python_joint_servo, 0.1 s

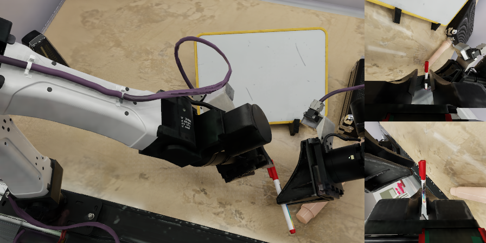R joints 19 69 34 -44 -48 5, 110 -132 98, -14 74 -66, 27 -61 -74, 9. L joints -72 88 53 -16 -21 -95, 152 -71 114, 51 -45 -74, 32 -69 64, 36. Camera -137 4 696, 50 12 -86, 25 -97 1
right.servo_j([0.334, 1.203, 0.590, -0.764, -0.844, 0.087])
right.gripper.move(0.009)
left.servo_j([-1.255, 1.544, 0.926, -0.274, -0.359, -1.657])
left.gripper.move(0.036)

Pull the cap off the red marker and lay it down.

right.gripper.move(0.000)
left.servo_j([-1.255, 1.545, 0.929, -0.262, -0.356, -1.668])
